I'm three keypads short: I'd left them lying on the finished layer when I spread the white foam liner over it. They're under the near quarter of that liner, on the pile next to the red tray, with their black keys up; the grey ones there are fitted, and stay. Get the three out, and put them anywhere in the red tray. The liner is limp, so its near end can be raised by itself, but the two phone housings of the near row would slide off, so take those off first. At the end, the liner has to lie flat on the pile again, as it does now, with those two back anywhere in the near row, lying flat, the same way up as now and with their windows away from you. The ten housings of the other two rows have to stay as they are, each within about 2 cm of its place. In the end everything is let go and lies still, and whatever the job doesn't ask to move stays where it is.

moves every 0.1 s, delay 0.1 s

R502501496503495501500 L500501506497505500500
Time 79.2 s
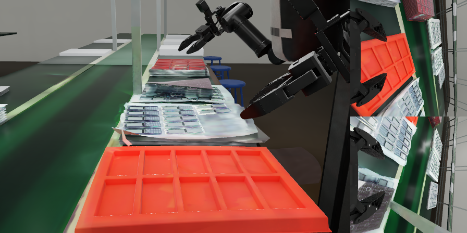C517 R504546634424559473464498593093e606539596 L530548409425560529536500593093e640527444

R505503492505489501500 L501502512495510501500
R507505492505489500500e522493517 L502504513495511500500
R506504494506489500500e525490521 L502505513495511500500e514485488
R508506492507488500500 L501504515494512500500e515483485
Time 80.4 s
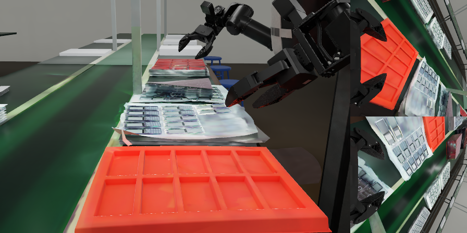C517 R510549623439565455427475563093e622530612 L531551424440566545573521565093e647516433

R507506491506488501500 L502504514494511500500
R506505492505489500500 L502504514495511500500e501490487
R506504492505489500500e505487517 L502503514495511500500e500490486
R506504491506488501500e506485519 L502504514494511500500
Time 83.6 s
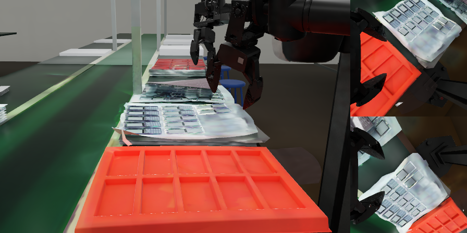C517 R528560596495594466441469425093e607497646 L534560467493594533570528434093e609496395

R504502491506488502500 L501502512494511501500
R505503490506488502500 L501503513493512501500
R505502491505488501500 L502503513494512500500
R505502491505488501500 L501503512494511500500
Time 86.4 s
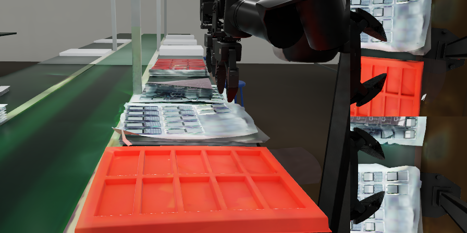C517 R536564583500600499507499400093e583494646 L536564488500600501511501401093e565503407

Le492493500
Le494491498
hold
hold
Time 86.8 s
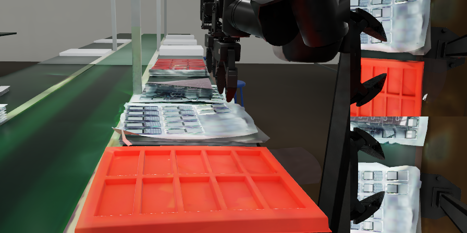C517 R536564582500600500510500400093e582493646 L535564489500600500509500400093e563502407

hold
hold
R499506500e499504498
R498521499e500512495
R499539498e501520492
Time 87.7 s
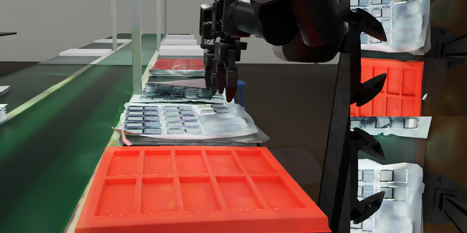C517 R535582582498600500510500401093e583501643 L536564489500600500509500400093e563502407

R503504499
hold
hold
hold
R501506499500500500469
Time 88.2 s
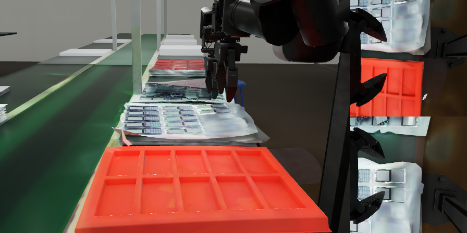C517 R536586582499600500510500401093e583503642 L536564489500600500509500400093e563502407

R500512500500500500469
R501515500500500499474
R502514500500500499489
R502512500
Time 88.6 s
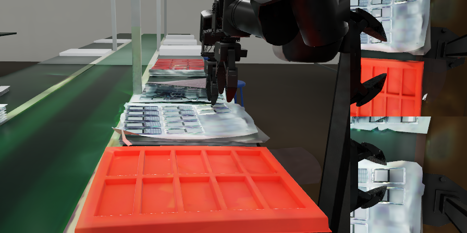C517 R536590582499600500510500401063e583505641 L536564489500600500509500400093e563502407

R501508500
R501504500
R501503500
R501502500500500500478
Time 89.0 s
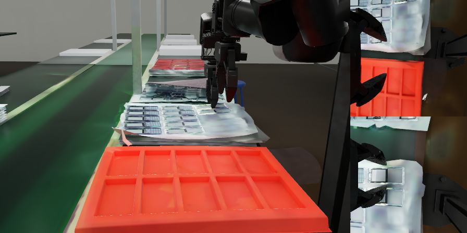C517 R536593582500600500510500401062e584506640 L536564489500600500509500400093e563502407

R501501500500500500478
R500500499500500500483
R500501500500500500487
R500501500500500500487
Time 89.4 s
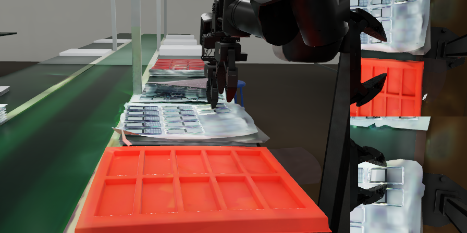C517 R536593582500600500511500401054e584506640 L536564489500600500509500400093e563502407

R500500501500500500487
R500494501
R500488500
R499485500
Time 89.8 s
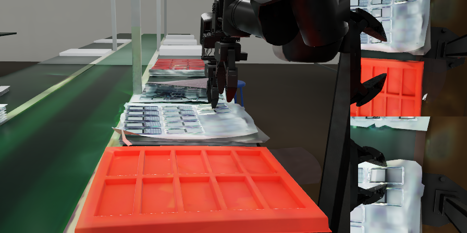C517 R537592582500600500511500401054e584505640 L536564489500600500509500400093e563502407

R498484500
R498484501
R498483500
R498487500
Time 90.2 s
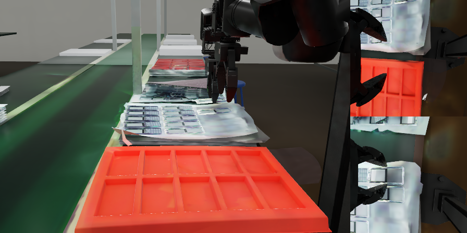C517 R537586582500600500510500401054e584503642 L536564489500600500509500400093e563502407

R498494500
R498498501
R498498501
R498498501
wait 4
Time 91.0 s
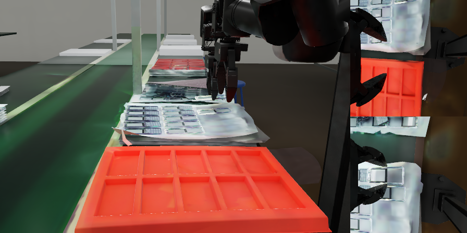C517 R537584582500600500511500401054e583502642 L536564489500600500509500400093e563502407

hold
R497501501e498501499
R487504505e493501498
R474508509500500501490e486501496
R463510514499500502490e480499494
R456509519e476497493
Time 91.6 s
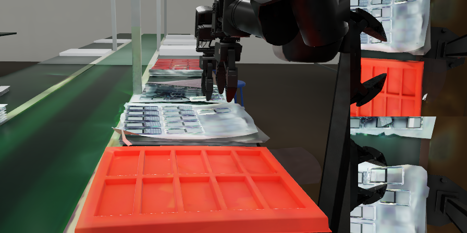C517 R529586585499600499511500401054e579502641 L536564489500600500509500400093e563502407

R452507525500500502490e472494492
R451503528e470491491
R454498531501501500490e469488491
R458493531e469486490
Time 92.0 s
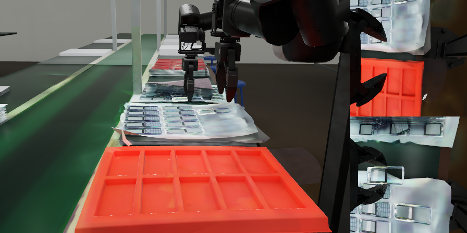C517 R511589596498600499512499401054e569499638 L536564489500600500509500400093e563502407

R464489530501502499490e473485491
R472488526e477485492
R479489519501502499490e483488494
R488492512e489493496
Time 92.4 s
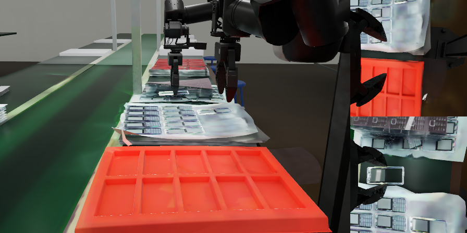C517 R498585607500600500509500400054e559494635 L536564489500600500509500400093e563502407

R495497503e495497498
hold
R500502498
R500501499
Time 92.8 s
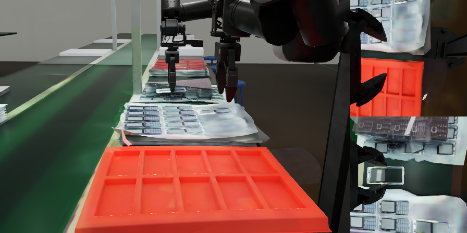C517 R496583609500600500509500400054e557492634 L536564489500600500509500400093e563502407

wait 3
R500506499
R500512499
R501515499
R501515500
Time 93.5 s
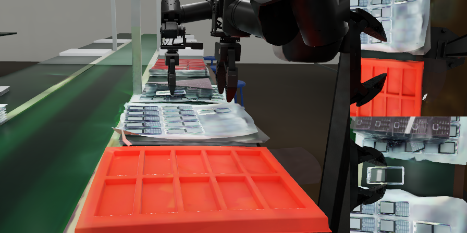C517 R496586609500600500509500400054e556493634 L536564489500600500509500400093e563502407

R501515500
R501513499e498498499
R501513499e497497499
R501513503
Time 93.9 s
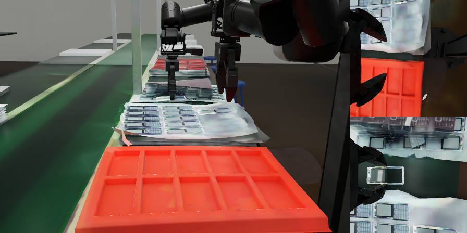C517 R496592608500600500509500400054e556494632 L536564489500600500509500400093e563502407

R501514502
R501515500
R502516500
R502514500
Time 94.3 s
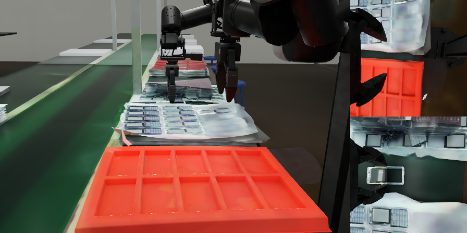C517 R496598609500600500509500400054e555495631 L536564489500600500509500400093e563502407

R502508499
R502504500
R501502500500500500515
R501502500500500500515
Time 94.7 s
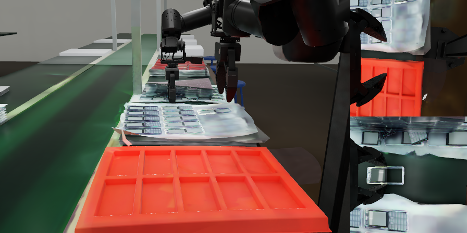C517 R496600609500600500509500400054e555496631 L536564489500600500509500400093e563502407

R501501500500500500512
R501501500500500500505
hold
hold
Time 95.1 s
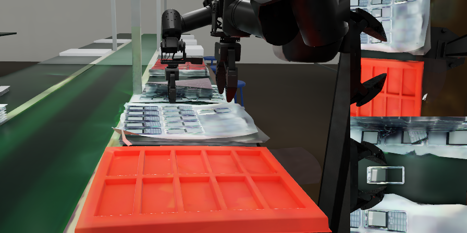C517 R496601609500600500509500400067e555496631 L536564489500600500509500400093e563502407

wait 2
R500494501
R500488500
R499484500
R498484500e499488505
R498484500e498488505
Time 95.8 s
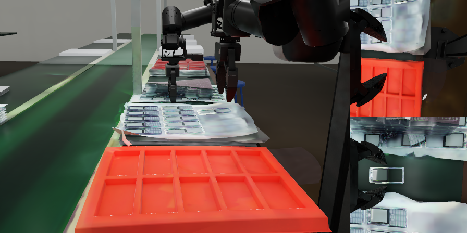C517 R497597609500600500509500400067e556495632 L536564489500600500509500400093e563502407

R499484502
R499485501
R499485501
R499490500
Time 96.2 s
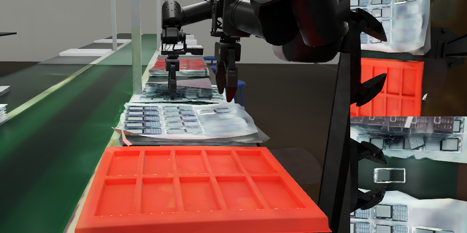C517 R497591609500600500509500400067e556491634 L536564489500600500509500400093e563502407

R498496500
hold
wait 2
R499499497e499500499
R497500489500499502500e500499500
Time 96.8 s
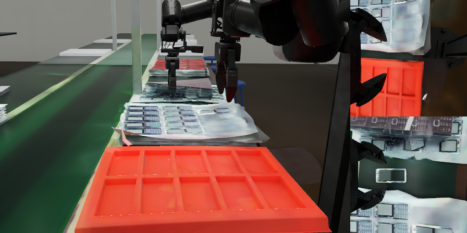C517 R497589609500600500509500400067e556490634 L536564489500600500509500400093e563502407

R497501479501497504500e501498501
R501501469501496505500e502497502
R507501461501496505500e503497503
R516501456500496504500e503497504
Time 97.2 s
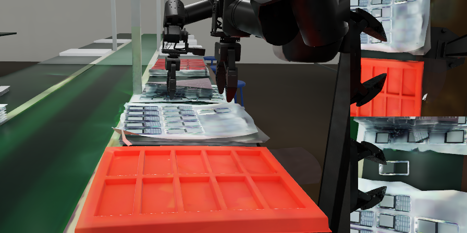C517 R495589601494600501511502401067e556490635 L536564489500600500509500400093e563502407

R527501452499497503500e504496504
R538500453e504496505
R550499455499499498500e504496504
R557498460499500496500e504496505
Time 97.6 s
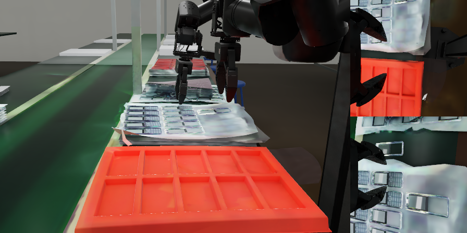C517 R506589580489599500513502401067e558488636 L536564489500600500509500400093e563502407

R559496468499501495500e505496505
R558495475499502494500e505497504
R552494482500502494500e504497503
R541495488501501495500e502498502
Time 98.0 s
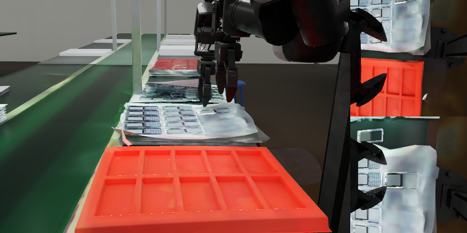C517 R529587567496600499510500400067e559487638 L536564489500600500509500400093e563502407

R525496494501500496500e501499501
R511498498e501499501
hold
hold
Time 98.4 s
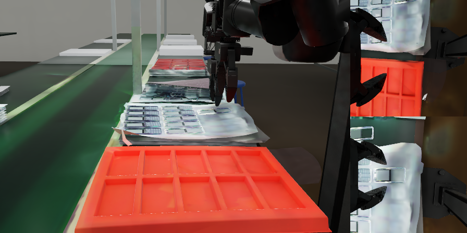C517 R538586565500600500509500400067e559487638 L536564489500600500509500400093e563502407

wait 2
R500506500
R500512500
R501515500
R501515500499499500500
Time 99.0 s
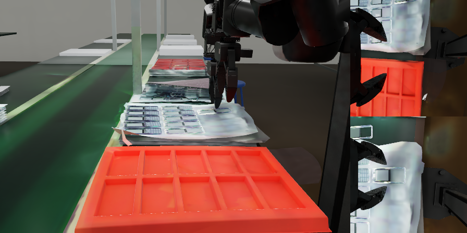C517 R538589565500600501509501400067e559488638 L536564489500600500509500400093e563502407

R501513500
R501509501
R501505500
R501503500
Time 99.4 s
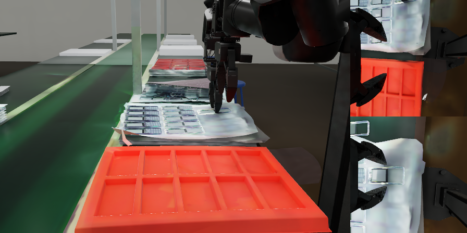C517 R538593565500600500510500400067e559489637 L536564489500600500509500400093e563502407

R501502499500500500473
R501502499500500500473
R500501500500500500479
R500501500500500500487
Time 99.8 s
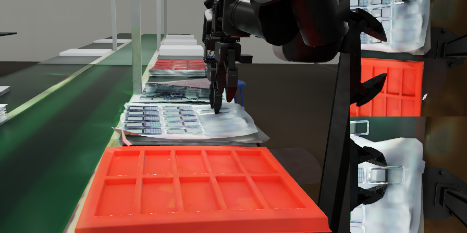C517 R538593565500600500510500400054e559489637 L536564489500600500509500400093e563502407

R500501500500500500487
R500501500500500500487
R500495500
R500488500
R500484500
R498483500
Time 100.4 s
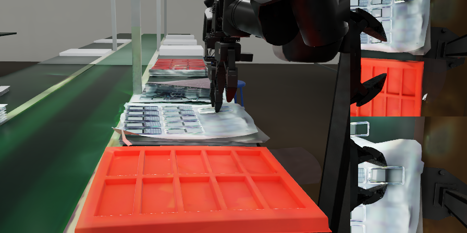C517 R538592565500600500510500400054e559489637 L536564489500600500509500400093e563502407

R498484500
R498484499
R498487500
R498493500
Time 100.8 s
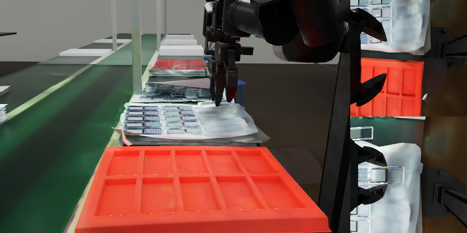C517 R538585565500600500510500400054e560486639 L536564489500600500509500400093e563502407

R499497500
hold
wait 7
R494502508e503497503
R481507531499499503490e513490511
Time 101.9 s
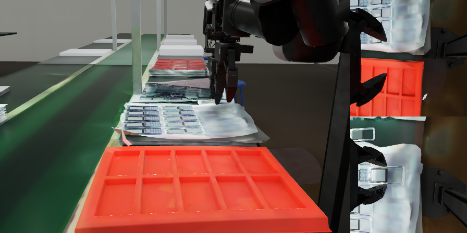C517 R538584565500600500510500401054e561485640 L536564489500600500509500400093e563502407

R471512561499500505490e526482519
R476513588501501502490e535478523
R490509598502502499490e538479520
R503504590503504497490e535482516
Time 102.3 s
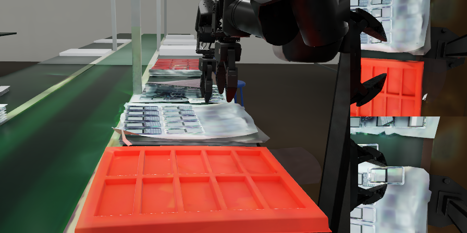C517 R530588591497600498512498401054e571479647 L536564489500600500509500400093e563502407

R509501560502504497490e523489509
R504500524e509496503
R501501504
hold
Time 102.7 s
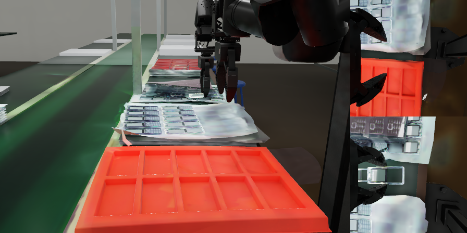C517 R531589611499600500508500400054e580474650 L536564489500600500509500400093e563502407

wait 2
R501507500
R501513500
R502515500
R502515500
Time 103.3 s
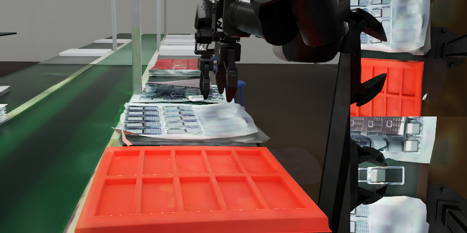C517 R531592611499600500508500400054e579475650 L536564489500600500509500400093e563502407

R502515500
R503516500
R502516500
R502514501
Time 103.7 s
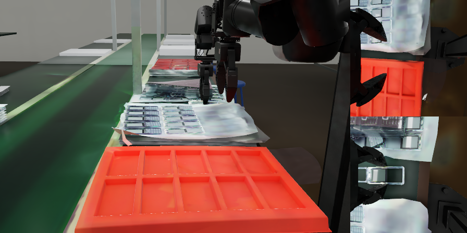C517 R531598611499600500508500400054e577477649 L536564489500600500509500400093e563502407

R502508501
R502504500
R501502499500500499515
R501501500500500499515
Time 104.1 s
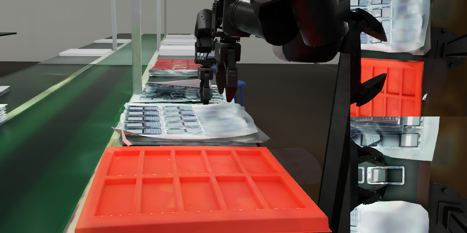C517 R531601611499600500508500400054e575478648 L536564489500600500509500400093e563502407

R501501500500500500512
R501501500500500500505
hold
hold
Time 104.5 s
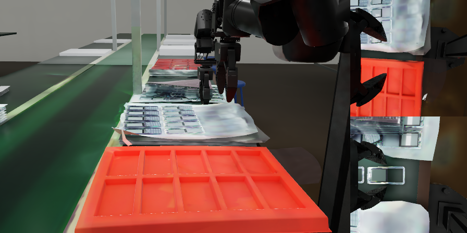C517 R531601611500600500508500400067e575478648 L536564489500600500509500400093e563502407

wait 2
R500494500
R500488500
R497484500
R497484500
R497486500
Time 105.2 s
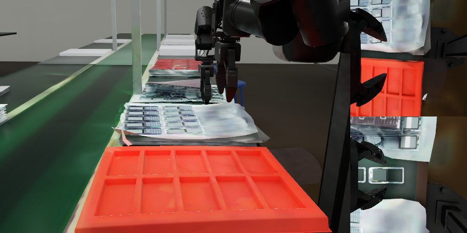C517 R533597611501600500508500400067e577477649 L536564489500600500509500400093e563502407

R497486500500500501463
R497485500500500501463
R497484500500500501471
R497484500500500501488
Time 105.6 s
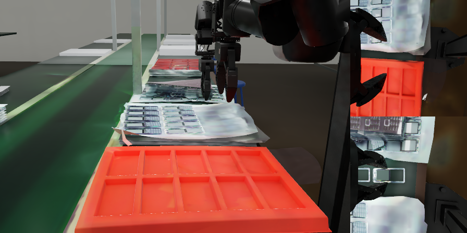C517 R533591611501600500508500400037e579475650 L536564489500600500509500400093e563502407

R497485500
R497485500
R497485500
R496484500
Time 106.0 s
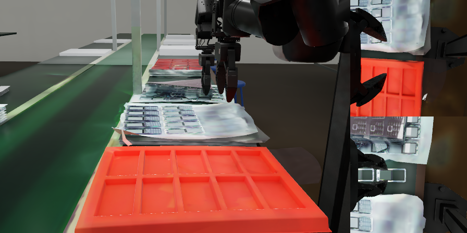C517 R533586611500600500508500400030e581473651 L536564489500600500509500400093e563502407

R497484500
R497485500
R497492500
R497497500
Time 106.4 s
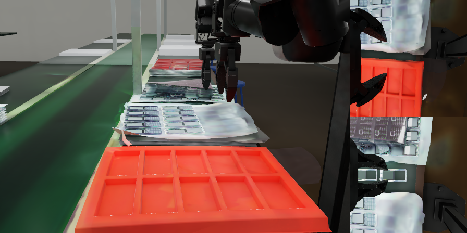C517 R532580611500600500508500400030e583472651 L536564489500600500509500400093e563502407

R498499501
R498499501
R498499500
R498499500
R498499501
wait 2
